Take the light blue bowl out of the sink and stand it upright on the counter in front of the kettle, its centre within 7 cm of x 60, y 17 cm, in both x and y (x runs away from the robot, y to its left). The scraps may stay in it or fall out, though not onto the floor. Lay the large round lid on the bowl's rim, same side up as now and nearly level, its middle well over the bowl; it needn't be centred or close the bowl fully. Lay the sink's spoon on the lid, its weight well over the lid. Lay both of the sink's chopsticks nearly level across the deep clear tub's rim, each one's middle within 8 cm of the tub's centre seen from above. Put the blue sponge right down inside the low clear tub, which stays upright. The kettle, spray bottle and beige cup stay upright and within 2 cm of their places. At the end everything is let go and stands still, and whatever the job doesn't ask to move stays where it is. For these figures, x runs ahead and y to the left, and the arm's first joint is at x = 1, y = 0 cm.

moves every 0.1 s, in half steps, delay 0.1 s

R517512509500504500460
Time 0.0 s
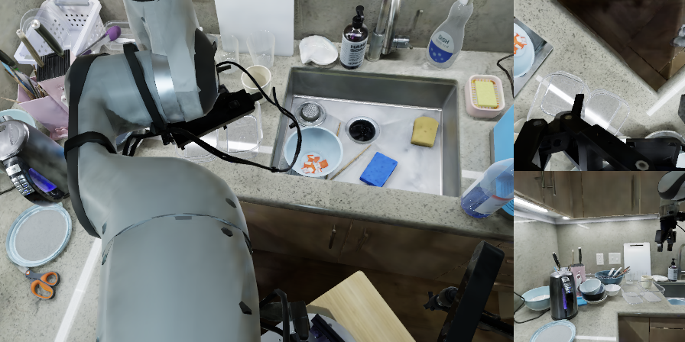C564 R451656345494600500413495451089e480576229

R534526517500508502460
R553542528498512502460
R565552532498514504472
R569558536498514504487
R568558538499514506500
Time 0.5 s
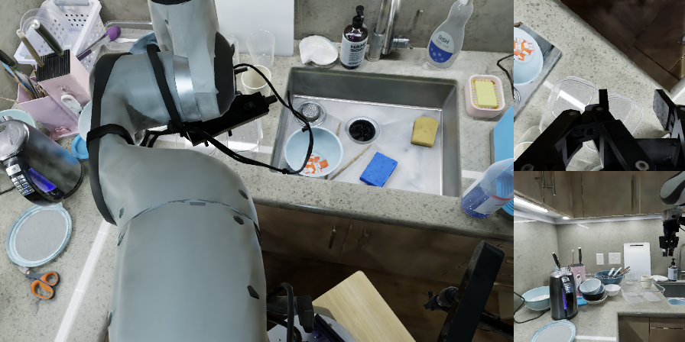C564 R459661349495600500410495457046e480576231

R563556537499514508500
R559554537501514510500
R559552537501512510500
R559552537501512510500
R561552537499514510500
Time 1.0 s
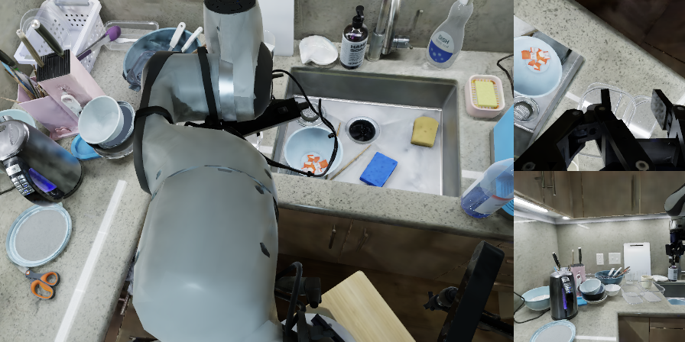C564 R472672355493600500406493466044e479577238

R562552539499514510500
R562550543501514508500
R562548547501514508500
R563548551501514508500
R563548551501512508500
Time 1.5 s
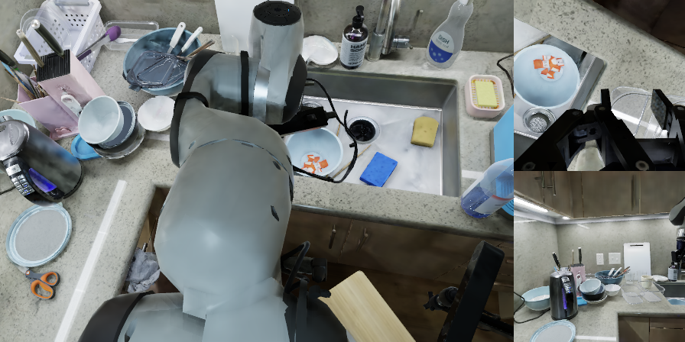C564 R485683360490599500404490475044e478579247

R565548553501512508500
R565550553501512506500
R565550553501512506500
R565552553501512506500
R565554553501512506500
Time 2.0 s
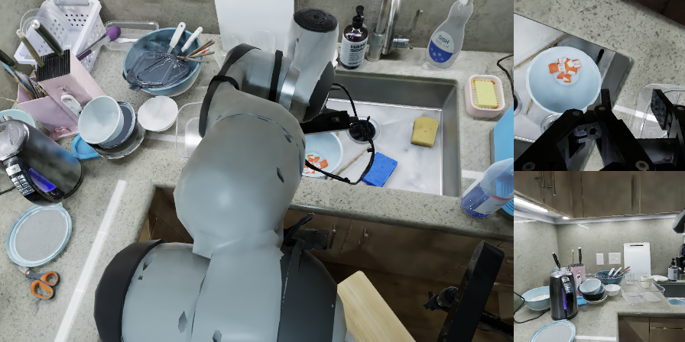C564 R497693366487599500402487484044e478584258

R565556553501512506500
R565558553503512506500
R563558553503512508500
R561560551503512508500
R561560551503514508500
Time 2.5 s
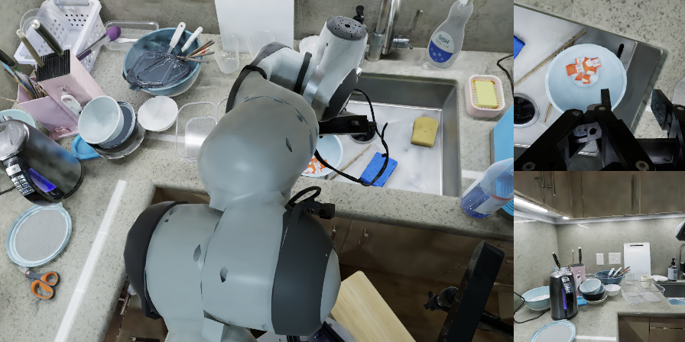C564 R509704372485599500401485493044e479591269

R559562551503514506500
R557564551503514506500
R553568550503514508500
R551570550503514508500
R550572548503514508500
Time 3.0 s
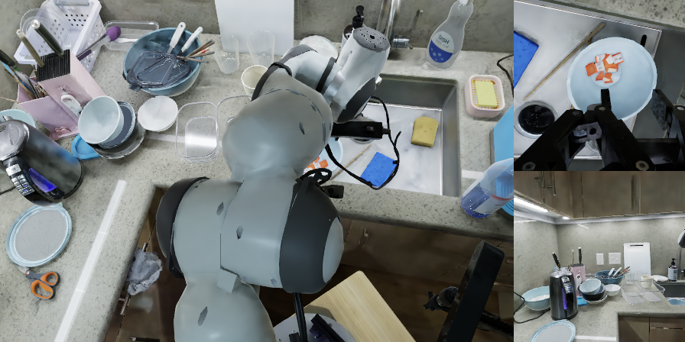C564 R520716377483599501401483503044e482600280

R548572548503514508500
R534552541503510508500
R527548538505510508500
R521540536505510508500
R519536532505510508500
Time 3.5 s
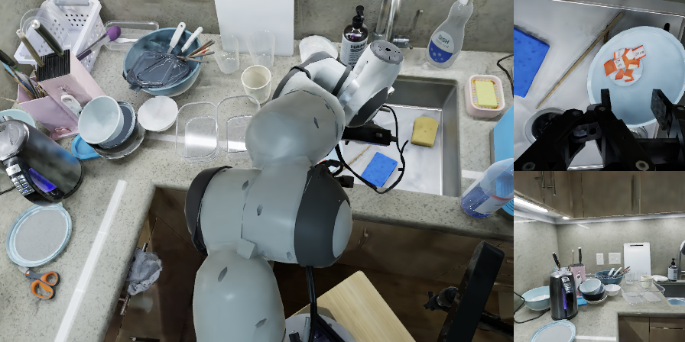C564 R528728381481598501402481511044e486609288

R517530531505508506500
R515526529505508506500
R512524527505508506500
R508520525505508506500
R508518523505508506500
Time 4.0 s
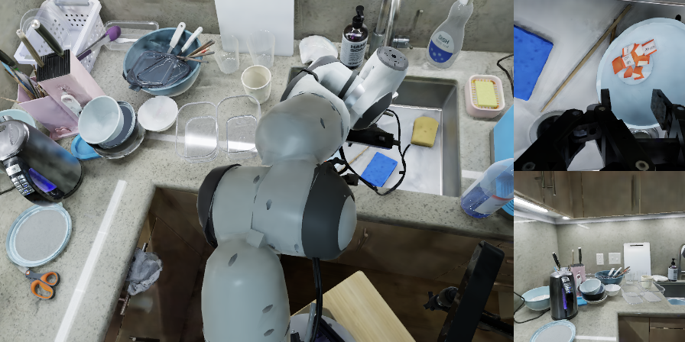C564 R531734383480598501403480514044e488614291

R508516523505508506500
R508516523505508506500
R508516523505508506500
R506512522505508506500
R502508520504506504500
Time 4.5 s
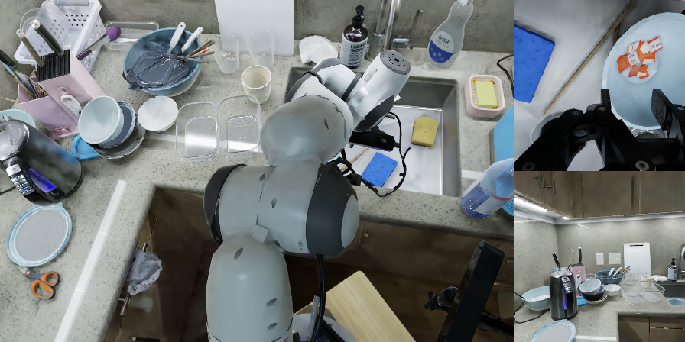C564 R533737384480598502404479517044e490617293

R500502520504506504500
R498500518504504504500
R498498518504504504500
R499498516504504504500
R501500514502504504500
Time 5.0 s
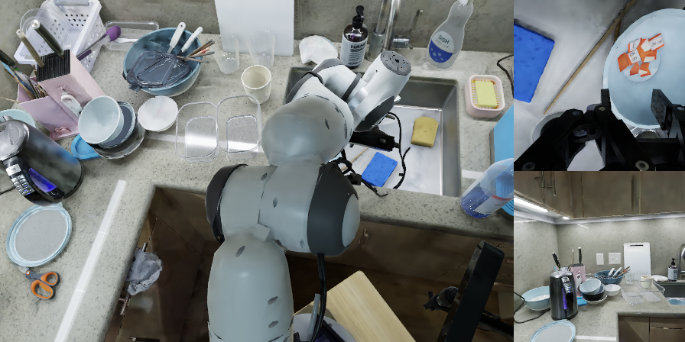C564 R533738385479598503404479517044e490618293

R503502508
R500502504
hold
hold
R496498498
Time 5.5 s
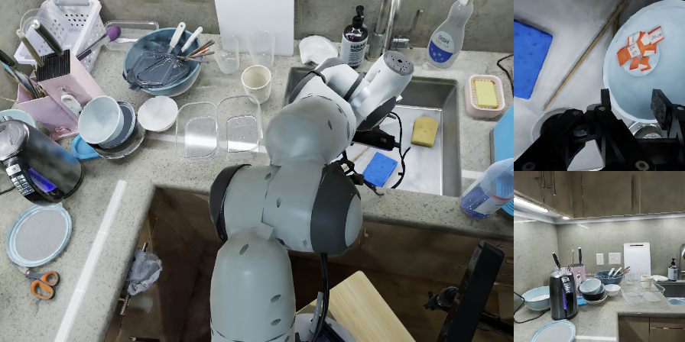C564 R533738387478598504404478519044e491619293

R498496498
R498498496
R500498496
R500498496
hold
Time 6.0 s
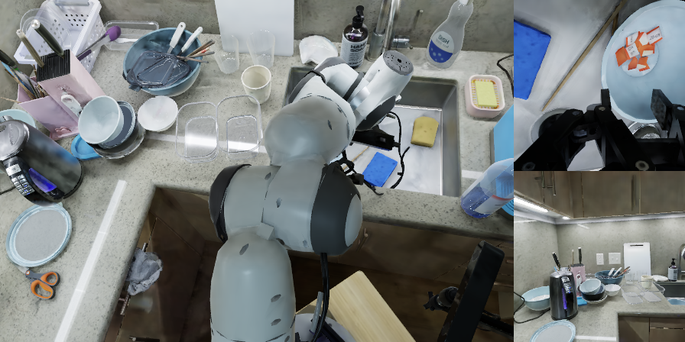C564 R533738387478597504404477519044e491619294

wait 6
R506520497
R508540497
R512562497
R514580501
R511590507
R507588513
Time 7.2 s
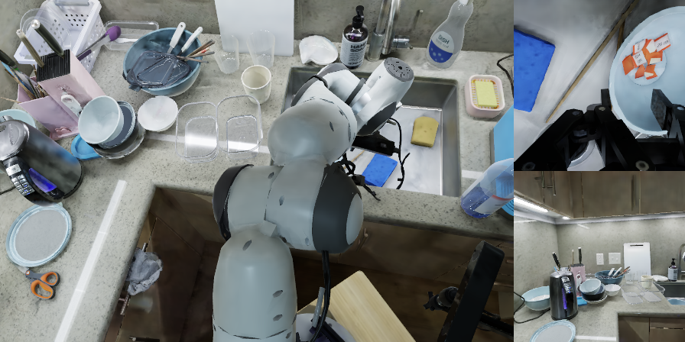C564 R534745384477597502405477520044e492622295

R503568516506496499500
R500556518506496499500
R496544518506496499500
R496534518506496499500
R497532516506496499500
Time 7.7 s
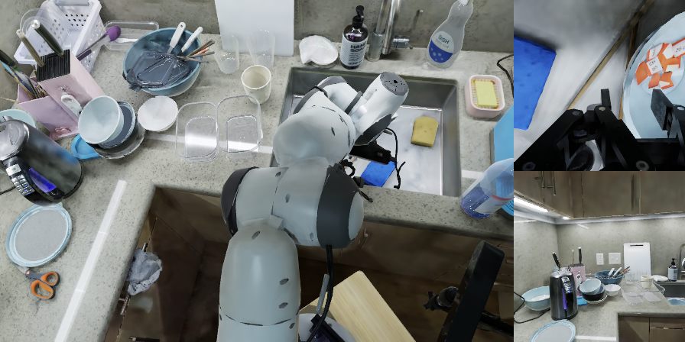C564 R534756385477597501405477521044e493629298

R497530514508498499500
R499530514508498499500
R499530512506496499500
R499528510506496497500
R499528512506496497500
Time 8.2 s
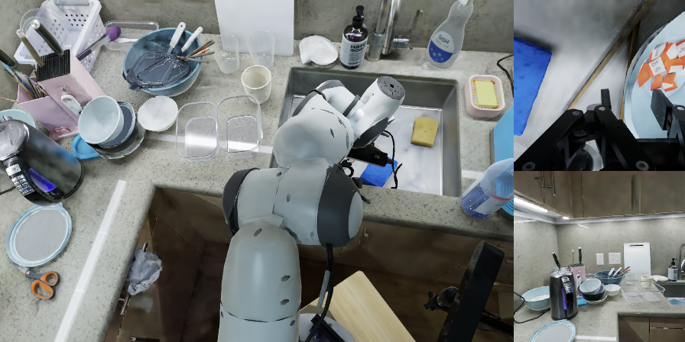C564 R533759385477597502405477521044e493631298

R499528512506496499500
R499522512506496499500
R501518512506496499500
R501514512506496499500
R501512512506496499500
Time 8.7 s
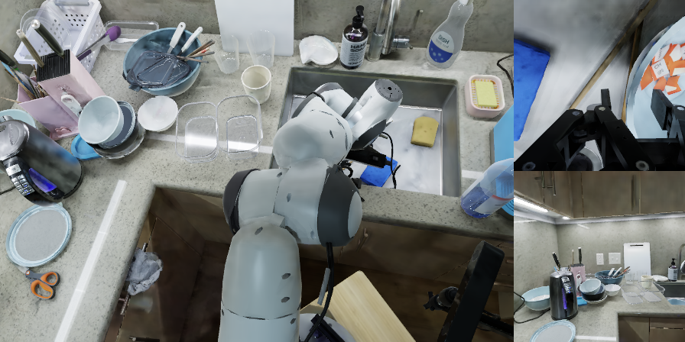C564 R532762385477597502405478521044e493633299

R501512512506496499500
R501510508
R502508504
R500504502
hold
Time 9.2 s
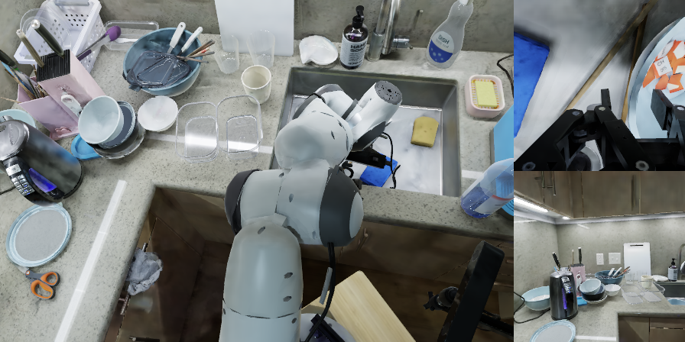C564 R533763386478597504404477518044e494634299

hold
hold
hold
hold
hold
R500500498500502500460
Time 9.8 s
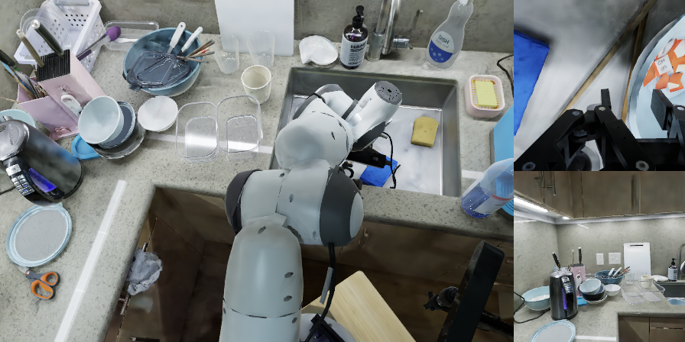C564 R533763387478597504404477518044e494634299

R500500498500502500460
R500500498500500500460
R500500498500500500472
R500500498500500500487
R500500496500500500495
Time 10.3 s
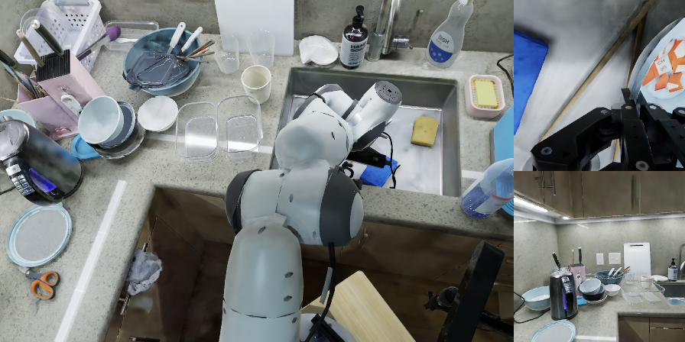C564 R533763387477597504404477518006e494634299

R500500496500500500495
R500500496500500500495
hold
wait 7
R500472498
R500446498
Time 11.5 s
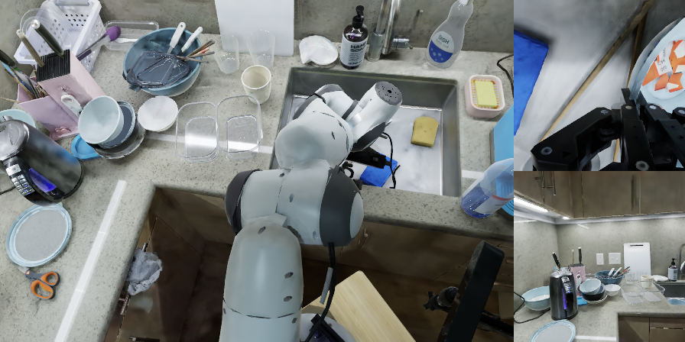C564 R533763387477597505404477518006e494633299

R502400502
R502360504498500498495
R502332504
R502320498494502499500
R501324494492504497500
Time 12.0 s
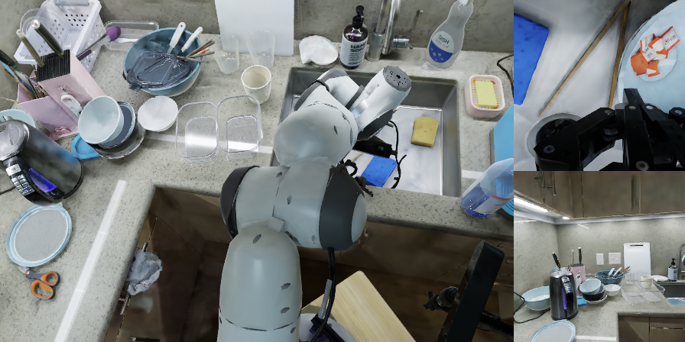C564 R534746390476597508405475518000e494625296

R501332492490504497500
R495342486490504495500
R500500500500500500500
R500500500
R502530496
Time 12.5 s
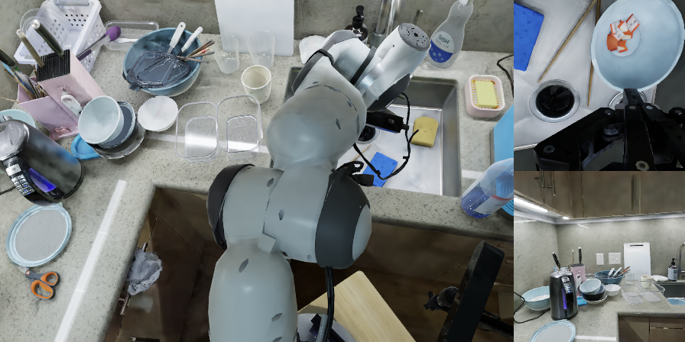C564 R533720391475596510405473519000e492612289

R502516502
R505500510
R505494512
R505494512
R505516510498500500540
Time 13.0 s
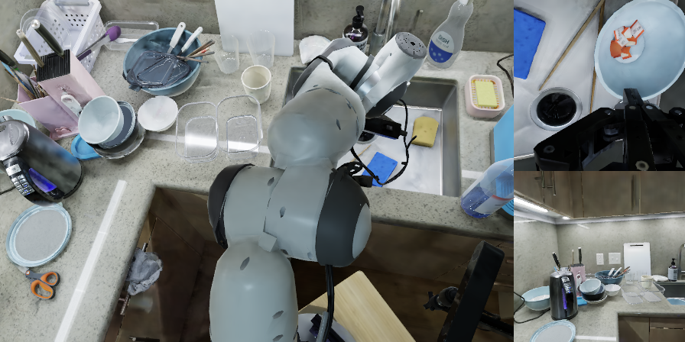C564 R533724390475596509405474519000e492613290

R505538510498500498540
R507562507496500498540
R509580507496498496531
R509588509496498496518
R509588511496498496506
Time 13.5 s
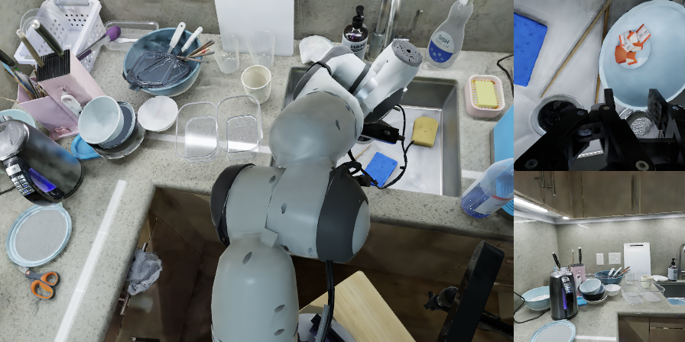C564 R533732389476597507405475519041e493616291

R509586513
R507582515
R506582518498498498500
R504576518
R502556518
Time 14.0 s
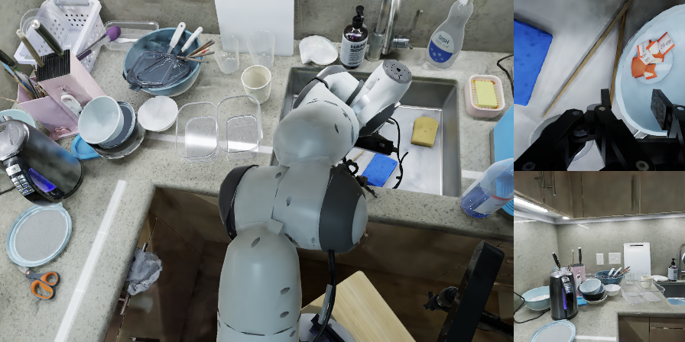C564 R534747388478597504404477519044e494624296

R500550520
R498542520
R496536518
R498532518
R497530516
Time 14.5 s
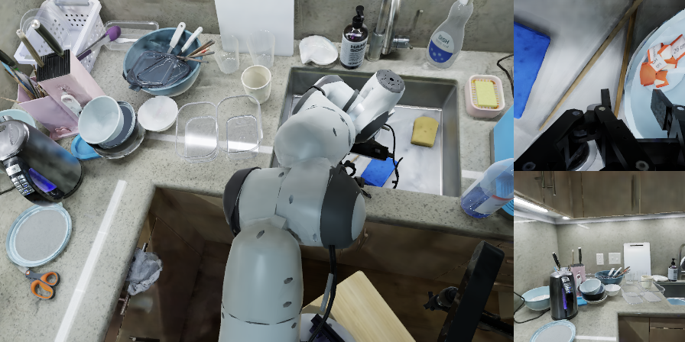C564 R533756388478598503404478519044e494630298

R497526516
R499524516
R499524516
R499522516
R499522516
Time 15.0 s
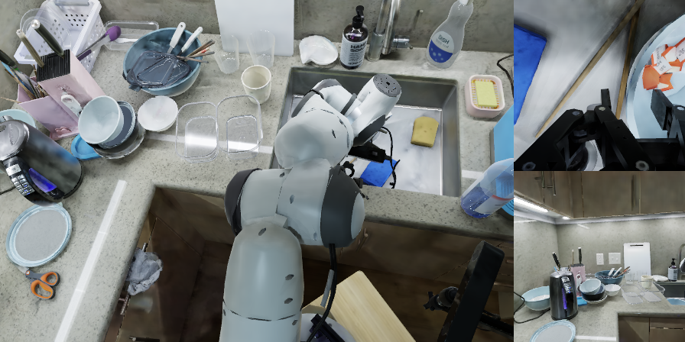C564 R532760388478598503404478519044e494633299

R499518516
R499514514
R501510514
R501506514
R501506514
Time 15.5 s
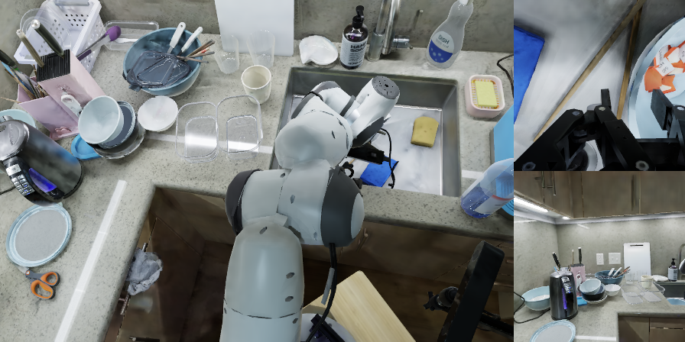C564 R532762389478598503404478519044e494634299

R501506514
R501506512
R501506508
R500504504
hold
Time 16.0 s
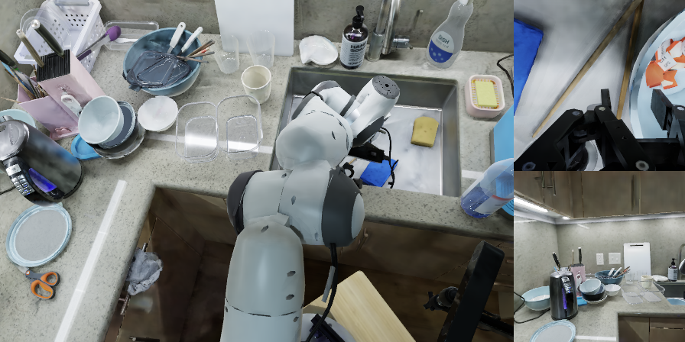C564 R532762391478598505404478519044e495636299

R498498498
R498496496
R498494496
R498496496
R498496496
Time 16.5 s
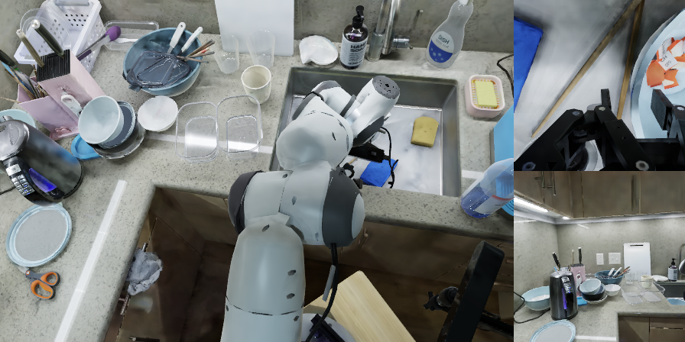C564 R532763391478597504404478518044e495637300

R500496496
R500496496
R500496496
R500496496
R500496498
R500496498
R500496496
R500498496
hold
R500500496
R500500496
R500500496498500500460
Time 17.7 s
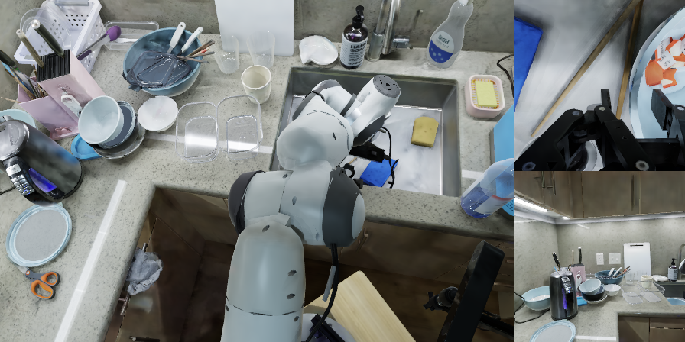C564 R532762391478597504404477518044e495636300

R500500496498500500460
R500500496500500500460
R500500498500500498472
R500500500500500498488
R500502500500500498495
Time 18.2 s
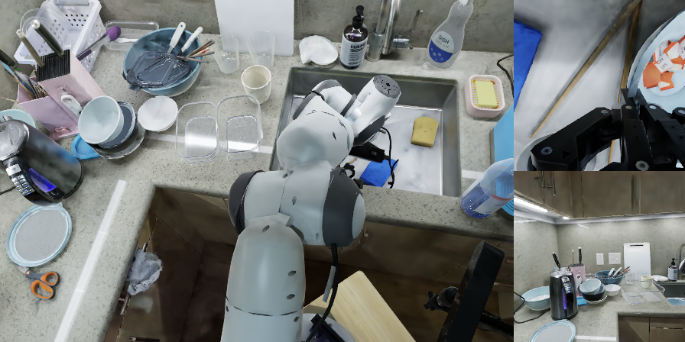C564 R532762390477597504404477519005e495636299

R500504500500500498495
R500504500500500498495
R500504500
R500504500
R500504500
R500504500
R502504500
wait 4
R506476499
